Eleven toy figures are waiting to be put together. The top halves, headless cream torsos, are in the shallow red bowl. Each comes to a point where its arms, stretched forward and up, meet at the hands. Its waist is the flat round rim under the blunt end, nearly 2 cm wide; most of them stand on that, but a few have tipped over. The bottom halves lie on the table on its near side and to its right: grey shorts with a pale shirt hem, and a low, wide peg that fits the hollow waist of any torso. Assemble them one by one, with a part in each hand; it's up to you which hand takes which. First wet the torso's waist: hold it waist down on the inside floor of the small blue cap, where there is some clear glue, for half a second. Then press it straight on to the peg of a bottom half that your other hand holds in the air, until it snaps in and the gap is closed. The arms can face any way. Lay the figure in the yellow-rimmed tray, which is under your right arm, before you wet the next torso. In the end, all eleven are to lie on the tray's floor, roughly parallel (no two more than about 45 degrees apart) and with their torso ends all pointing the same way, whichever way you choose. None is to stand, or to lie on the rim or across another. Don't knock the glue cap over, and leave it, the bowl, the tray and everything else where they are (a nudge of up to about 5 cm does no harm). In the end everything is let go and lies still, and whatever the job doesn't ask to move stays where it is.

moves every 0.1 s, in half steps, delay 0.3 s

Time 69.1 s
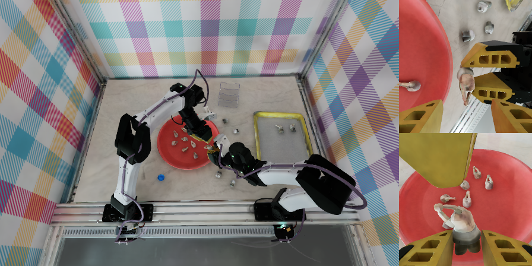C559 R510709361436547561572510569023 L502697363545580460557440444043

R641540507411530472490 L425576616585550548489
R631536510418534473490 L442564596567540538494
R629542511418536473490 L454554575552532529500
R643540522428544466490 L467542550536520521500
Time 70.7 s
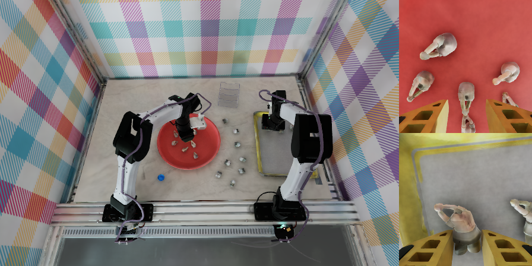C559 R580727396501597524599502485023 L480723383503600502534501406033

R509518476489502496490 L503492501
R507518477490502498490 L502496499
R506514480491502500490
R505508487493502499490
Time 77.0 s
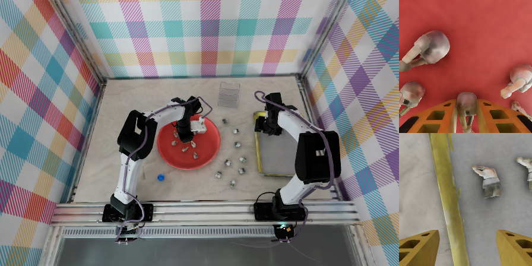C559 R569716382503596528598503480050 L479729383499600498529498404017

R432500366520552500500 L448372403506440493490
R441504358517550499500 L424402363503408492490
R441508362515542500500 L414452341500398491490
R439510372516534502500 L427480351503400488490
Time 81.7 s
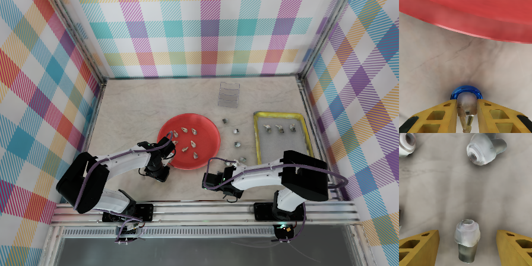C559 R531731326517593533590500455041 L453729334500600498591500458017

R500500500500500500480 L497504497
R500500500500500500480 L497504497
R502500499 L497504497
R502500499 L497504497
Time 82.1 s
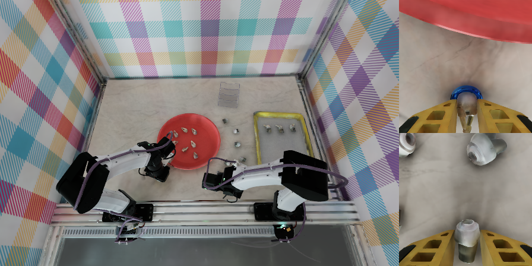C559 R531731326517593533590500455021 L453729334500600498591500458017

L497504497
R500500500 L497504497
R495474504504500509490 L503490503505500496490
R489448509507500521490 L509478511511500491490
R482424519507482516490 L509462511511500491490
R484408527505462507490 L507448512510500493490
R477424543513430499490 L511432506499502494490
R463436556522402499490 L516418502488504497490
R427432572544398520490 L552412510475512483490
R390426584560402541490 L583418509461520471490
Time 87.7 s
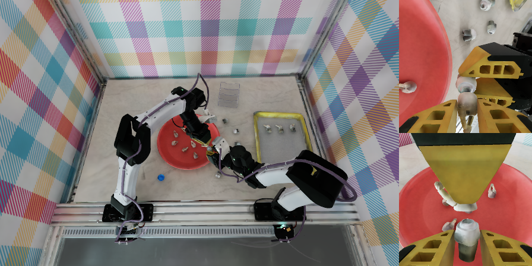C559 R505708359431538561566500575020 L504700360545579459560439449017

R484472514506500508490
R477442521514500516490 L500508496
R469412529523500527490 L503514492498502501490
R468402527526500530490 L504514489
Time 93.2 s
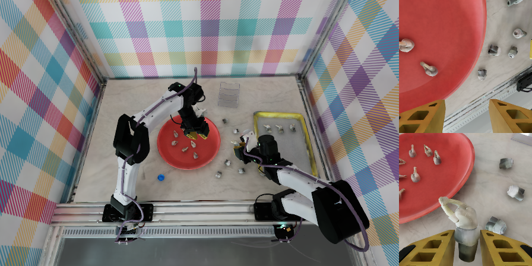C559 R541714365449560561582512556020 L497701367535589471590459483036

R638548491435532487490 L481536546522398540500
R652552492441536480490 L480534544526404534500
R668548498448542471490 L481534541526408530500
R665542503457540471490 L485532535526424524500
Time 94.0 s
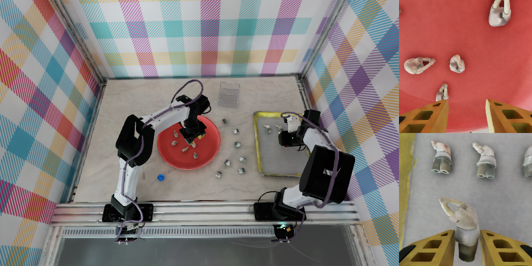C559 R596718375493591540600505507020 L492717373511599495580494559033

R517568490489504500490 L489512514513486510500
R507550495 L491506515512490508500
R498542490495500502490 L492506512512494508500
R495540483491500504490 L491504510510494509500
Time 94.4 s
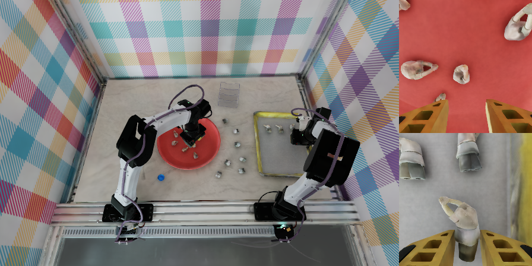C559 R610724376502595532600500495020 L492721373508600498573496569033

R490542478490500507490 L490504511510494509500
R489542476488500507490 L491502510510496507500
R489542476488498507490 L492500508506496504500
R490536478490500507490 L496498506
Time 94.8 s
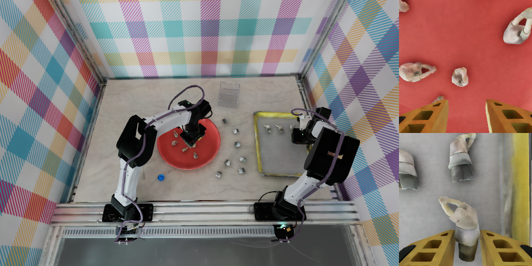C559 R612725378504594535600498495020 L491721374507600500572495570033

R494520485493500505490 L500494504
R498506495 L501494502
L502494499
L502494499
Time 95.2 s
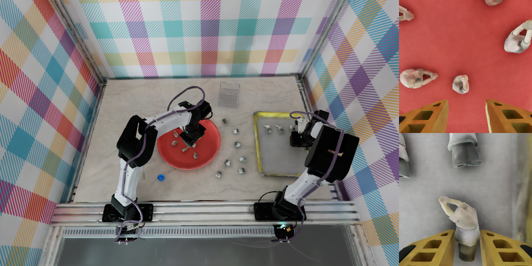C559 R610730376502595530600500495020 L490722375504600503570495571033

L502494499
L502496499
hold
hold
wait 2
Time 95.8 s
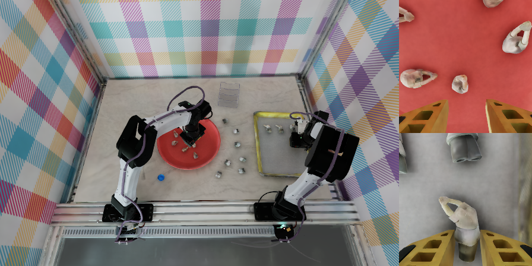C559 R610730375502596529600500495020 L490722375504600503570495571033

R498500501500500500523 L501510497498494501500
R498500501500500500523 L500522496496486502500
R498500501500500500519 L499532494495484504500
R501498502 L496544491493484505500
R501498502 L493546490492488508500
L491550491491492509500
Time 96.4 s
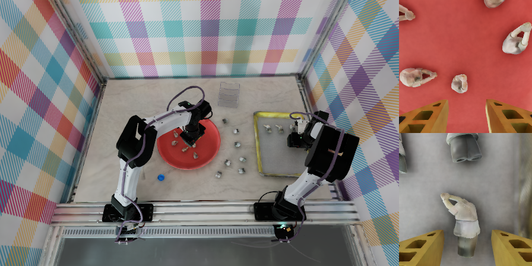C559 R610730375502596529600500495042 L490722375505600504568494573033

L494546492491496509500
L492548492491498509500
L492546492491498509500
L494544492491498509500
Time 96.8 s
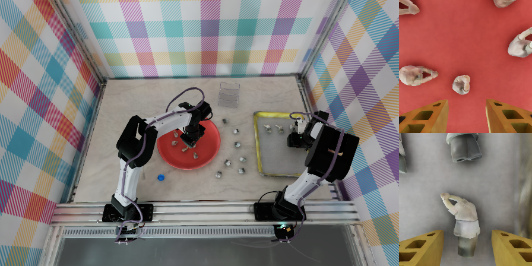C559 R610730375502596529600500495042 L490723375504600503564494577033

L492544492491498509500
L494544492491500509500
L495536493492500508500
L497518497
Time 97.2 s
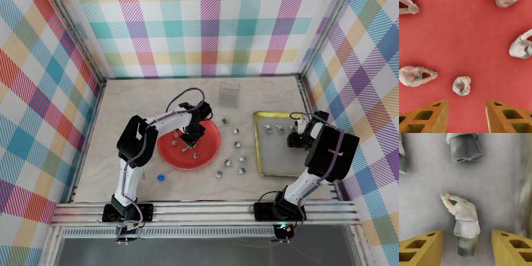C559 R610730375502596529600500495042 L490724374504600503564495577033

hold
hold
hold
hold
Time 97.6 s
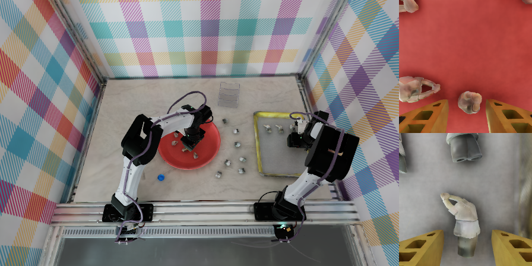C559 R610730375502596529600500495042 L489729373500600499564501577033

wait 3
R501474502 L501498502502500499467
R500450500 L501498502502500499467
R462434499493480503500 L501498502502500499483
R424424492485462505500 L501498502502500499483
R384436501485428505509 L501498502502500499483
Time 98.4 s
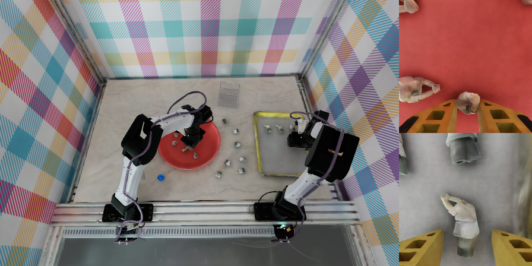C559 R611729376502596529600500495042 L489729373500600499564501577018

R361454507487402506509
R360478505491394510506 L507474506507500495490
R368492504491396515500 L509450511511500491490
R376502502493400518500 L485416485508520492490
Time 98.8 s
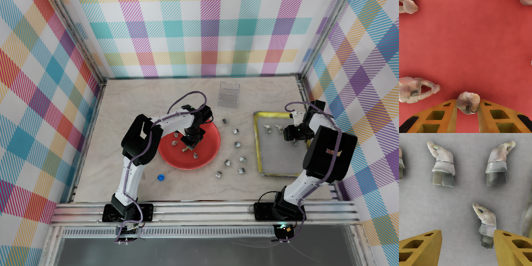C559 R601720380496596526599500516048 L489729373500600499564500577018

R381504502496402519500 L460384459505538496490
R383500502503402521500 L428396427504580500490
R383496504505402522500 L403430401502612505490
R382498506509404525500 L396474393502622510490
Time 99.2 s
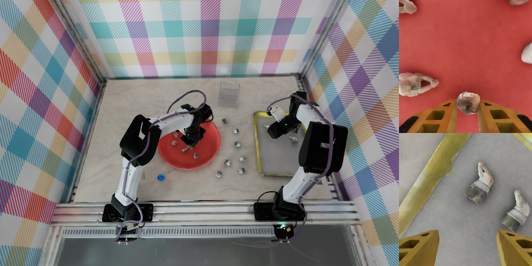C559 R582718385480596519578504563051 L490724374503600502566497575018

R379498508511406526500 L406492406504620509490
R376500507514412527500 L416496419509614505490
R376500507514416527500 L425494428513612499490
R384508505513430525500 L423502429513604499490
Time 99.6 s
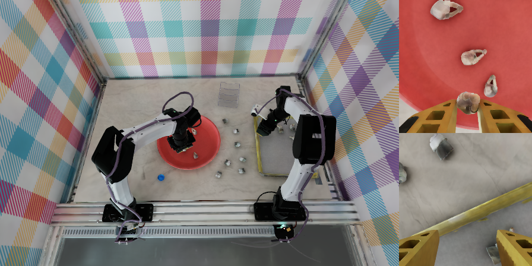C559 R565718391465593511540504592051 L477714359503600503592496538018

R397514504510442522500 L421514430513596499490
R431526493505460515500 L434538444510576498490
R459532492502476510500 L449558459510560498490
R480524489499488507500 L471558480507538497490
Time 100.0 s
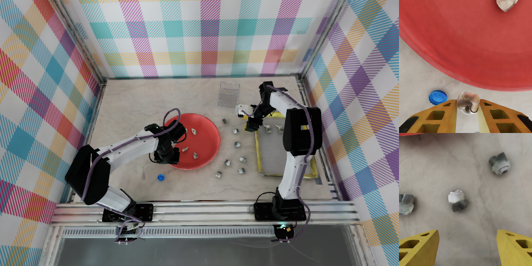C559 R547718396453588504501496600051 L463714344503600503599497487018

R487516490499492507500 L487550490503524497490
R490512487496494506500 L501524506507514495490
R491512484496496506500 L505510511506508493490
R491512484493496505500 L503506507505504496490
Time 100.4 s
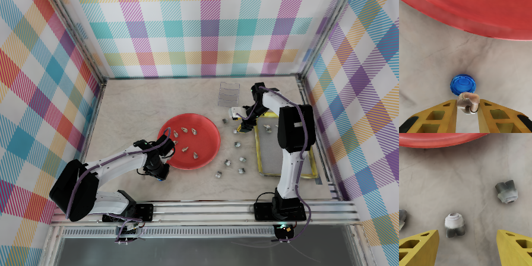C559 R541722397450587501489493599051 L453723334502600502592499462018

R491512484493498505500 L500506504
R493512484493498503500 L498506501
R495510485495498502500 L497506499
R497506488 L497504499
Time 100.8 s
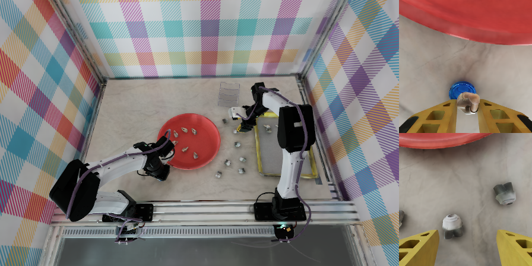C559 R541722397449586501487492599051 L454725336504600504591498459018

R499504492
R500502496
hold
hold
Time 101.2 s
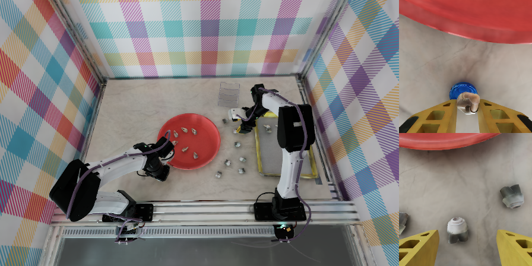C559 R540723396448585499487493599051 L454726335504600504591499458018

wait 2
R500510496497498499500 L496510495495500504490
R499522494496496500500 L491520491491500509490
R500532491491496500500 L489524490489500509490
R500538489490496498500 L488526488488500512490
R500530491491498500500 L491520489489500509490
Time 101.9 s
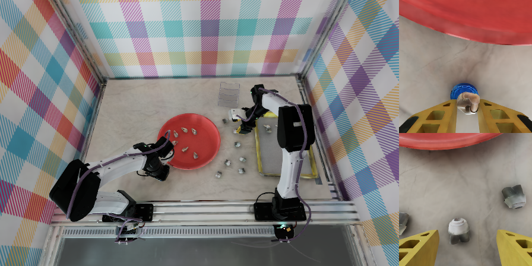C559 R540724395448585498486494599051 L454726336504600504591499458018

R502518495 L491516491491500509490
R501510497 L495512493494500507490
R500504500497500499500 L496508495495500504490
R500504500 L497506497
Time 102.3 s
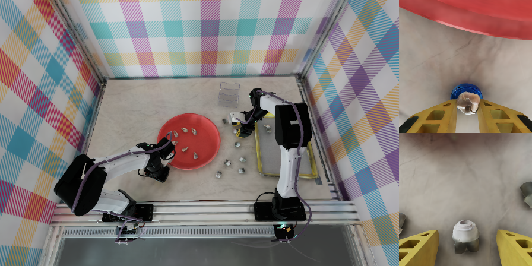C559 R540730393449585493485499599051 L452729334500600500591500458018

L497506497
R500498504 L497506497
R502498504 L497506497
R502498504 L497506497
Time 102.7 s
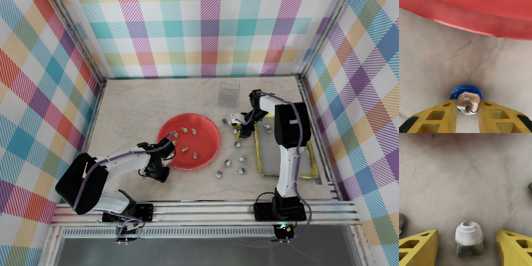C559 R540731393449585491485501599051 L452729334500600499591500458018

R500496504 L497506497
R502498504 L497506497
R502498504 L497506497
R501498502 L497506497
L497506497
L497506497
L497506497
R500498500500500500460 L497506497
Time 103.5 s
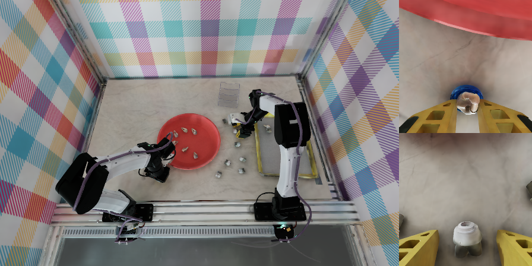C559 R540731393449585491485501599051 L452729334499600499591500458018

R500498500500500500460 L497506497
R502498499500500500467 L497506497
R502498499500500500478 L497506497
R500498500500500500478 L497506497
R500498500502500499478 L497506497
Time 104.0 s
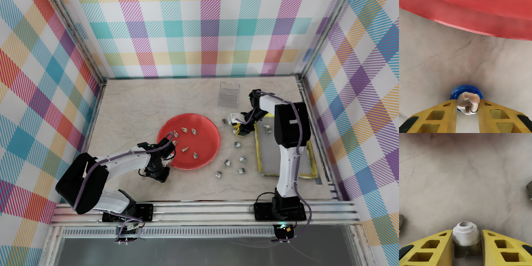C559 R540731393449585491485501599023 L452729334499600499591500458018

L497506497
L497506497
L502492505504500498490
L507480512510500493490
R499476507509500500490 L507464512510500493490
R496452515514500502490 L507448512510500493490
R481416491515514504490 L511432506500502496490
R465380470513528510490 L513418501488504499490
R436374460517562523490 L549416507472512486490
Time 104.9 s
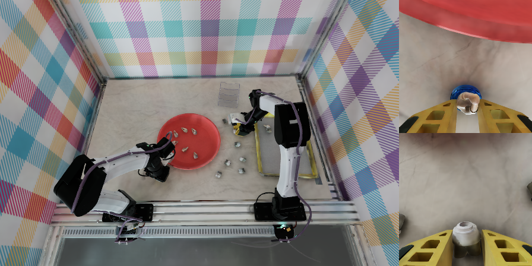C559 R540731393449585491485501599023 L453728335502600502591499458018

R414390475519590538490 L579422506460520474490
R405410487528594558490 L601436510450524465490
R400408511538590571490 L609440509445528459490
R414408518543588573490 L609436515446526456490
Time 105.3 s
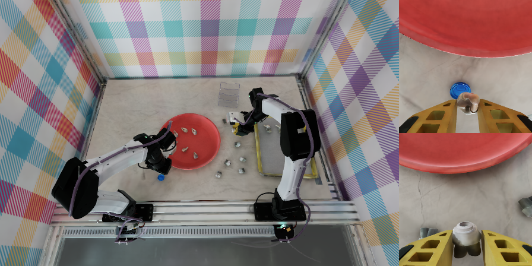C559 R535718385446584503499496600023 L459716340507600501589494455018

R427404517543588573490 L608432518449524455490
R436412500536582572490 L606430523455520457490
R444416488532578573490 L606432527459518457490
R446424478527562567490 L601438532468514462490
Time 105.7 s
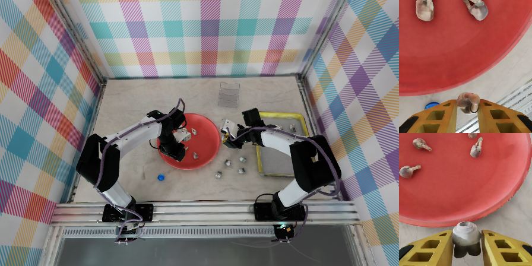C559 R522715373436571531538494592023 L476709349523595480580470449018

R448428473521550563490 L597444531476512465490
R456428485519536553490 L578464509480510474490
R463436490518526545490 L565482489481510482490
R479440507515520535490 L543500468480506489490
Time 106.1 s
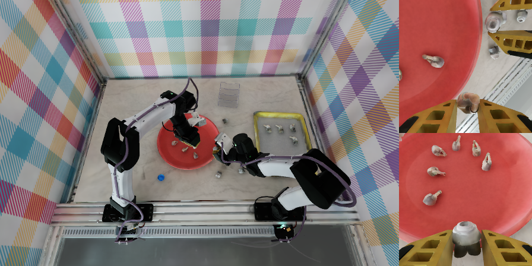C559 R512716361435557550561500579023 L493701360539586467568449447018

R490450517514518527490 L535506460482506493490
R497454523512516523490 L526502464486504493490
R499458522513512520490 L518502472487502495490
R499462518513510518490 L516500477488500497490
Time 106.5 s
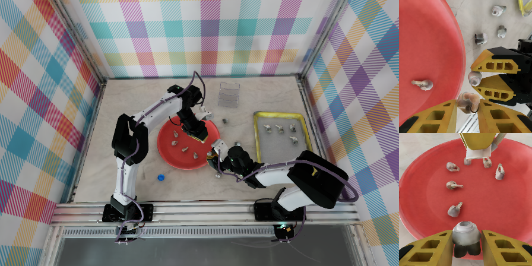C559 R506714355432548556566506575023 L501700363544582464562443446018

R498464516512510517490 L516496482489500496490
R498468514511508515490 L518496481489500496490
R497470512510504513490 L516496482489500496490
R495474509509502509490 L515498485491500495490
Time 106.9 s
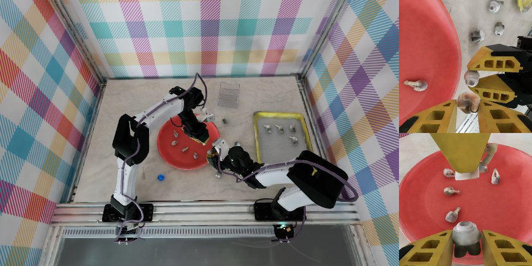C559 R506712357433545559568507573023 L501701362544581462562442447018

R495482504505500507490 L510500489492500497490
R497488503 L504500494
R498492501
R498496501
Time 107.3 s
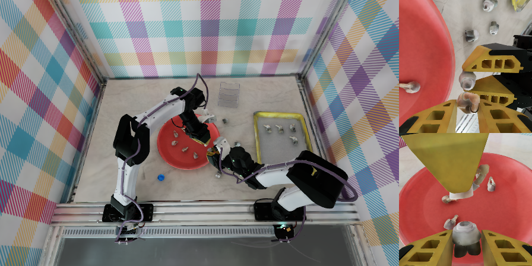C559 R506709358433540562570508571023 L503700360546579460560439448018

hold
hold
hold
hold
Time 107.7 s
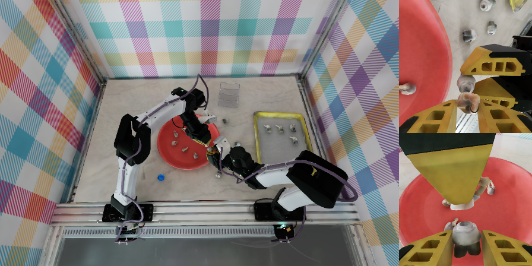C559 R506709358432539562570508571023 L504700359546578458560438449018

hold
R496494502 L498498501
R495492502501500502490 L500500500
R491486504503500503490
R488480507504500505490
R487474510505500507490
R482468514505500507490
R478460519509500509490
R476454519509500509490
R471434524514500518490 L501506497
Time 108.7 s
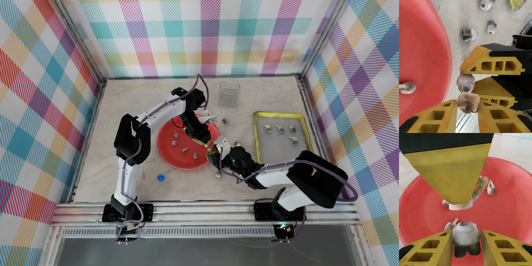C559 R506708359432539562570508571023 L504700359546578458560438450017

R466408528522500525490 L501512493498502501490
R466400528524500529490 L501514493
R468396527527500532490 L502516490497502503490
R468396527527500532490 L502516490
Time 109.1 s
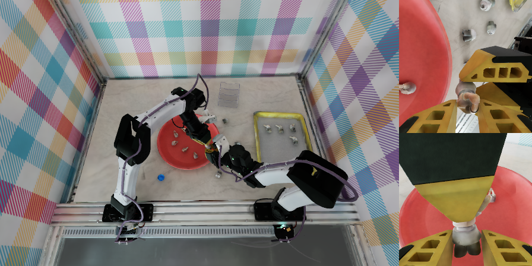C559 R504705360431536563570508571023 L504700360546578458560438449017

R468396527526500530490 L500516491
R482444514514500516490 L500508496498502501490
R496492502501500502490 L500502500500500500490
R496494502
R498496501
R498496501
R498496501
R498496501
R498496501
R498496501
R498496501
R498496501
R498496501
R498496501
R498496501
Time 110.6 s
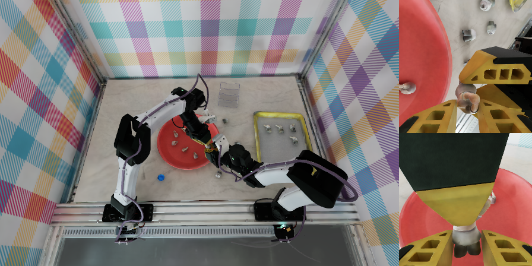C559 R504705360431535563570508571023 L504700360546578458560438449017

R498496501
R498496501
R498496501
R498496501
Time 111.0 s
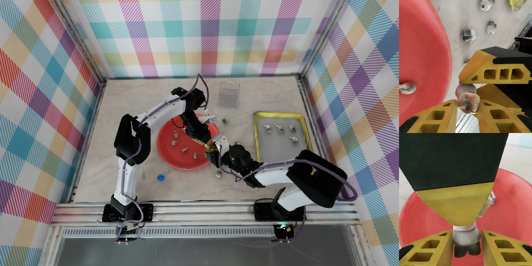C559 R504705360431535563570508571023 L504700360546578458560438449017

R498496501
R498496501
R498496501
R498496501
R498496501
R498496501
R498496501
R498496501
R498496501
R498496501
R498496501
L500502500500500500527
R499496503 L500502500500500500527
L500500500500500500522
R504510500496500495490 L500496504
R504512498495500493490 L500496504
R504512498495500493490 L500496504
R504512498495500493490 L500496504
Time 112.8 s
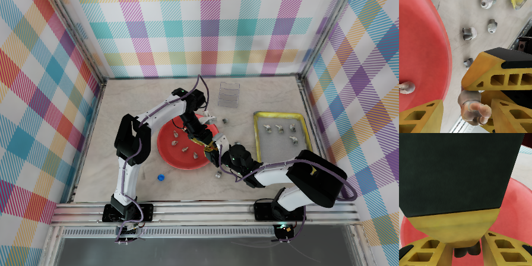C559 R503703360430532564569509572023 L504701359545578458560438450043

R504512498495500493490 L500496504
R518528492495500493490 L485478515503500501500
R530540484496500495490 L470460526504500505500
R572546490486502493490 L434490538517500534500
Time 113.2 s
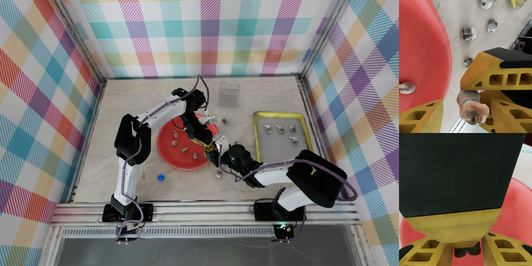C559 R503704360430533564569509572023 L504701359545578458560438450043

R614552500474506490490 L393532545528500564500
R656572488443510475490 L366574542537496598500
R678604456415508461490 L355588547544492614500
R676610453408508455490 L381594537537492599490
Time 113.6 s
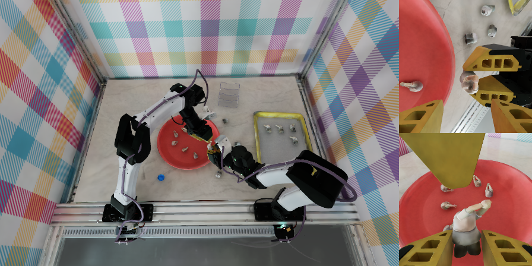C559 R510708361433538564572510569023 L501698363542582463563443446043

R666592466415512457490 L415596525531496580490
R650558479426514465490 L444578512522498554494
R642538490435516472490 L460560509515500535500
R648548498438522468490 L472530510513498520500
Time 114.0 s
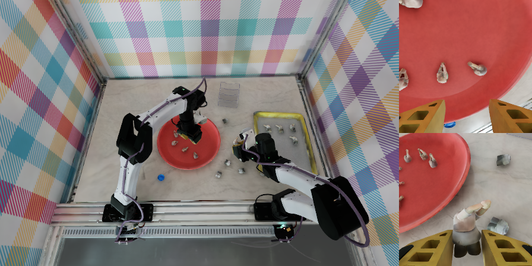C559 R540714366452562561585517550023 L485711369503598478580485441037

R656554501441528465490 L480514513510498513500
R656554505450528465490 L485506511509498511500
R656548512458528468490 L486502508507500510500
R624556504467520475490 L485502506507500510500
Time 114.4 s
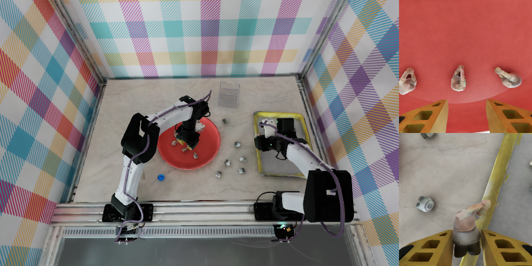C559 R566716373473583550595514528023 L481720368488598482581499441034

R592564496473514484490 L486502504504500509500
R546570484479504492490 L488502503503500507500
R521566484487498495490 L492502501
R509544491494496496490 L495502498
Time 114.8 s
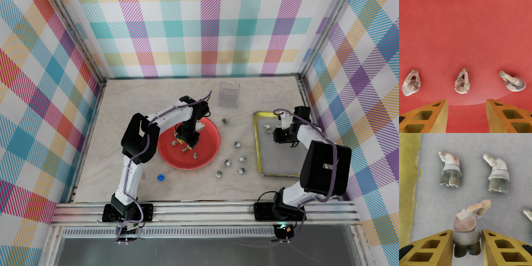C559 R590721379494592539600503508023 L480720369487598485581502441034

R504534489497496497490
R503532481493496499490
R500534476489496500490
R499534474488496499490
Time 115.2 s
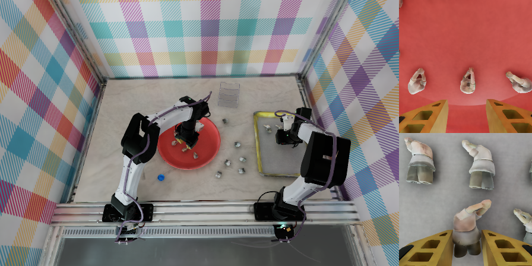C559 R594726379497593536600502506023 L479720370484598486581505441034

R499536472487496499490
R498530475489496500490
R499520483494498501490
R501508493
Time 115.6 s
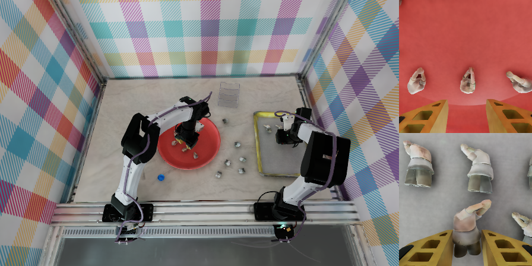C559 R594727379497593536600501506023 L479720369484598486581505441034

hold
hold
hold
hold
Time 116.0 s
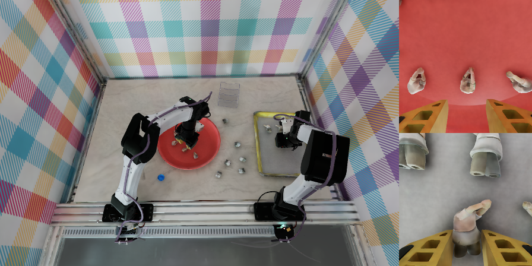C559 R594730377496595532600501508023 L479720369484598486581505441034

R500500500500500500520 L499510498496504502500
R500500500500500500520 L497520497495510502500
R500500500500500500518 L496532495493512505500
L495538493492512506500
L497532497493510505500
L497526499495508504500
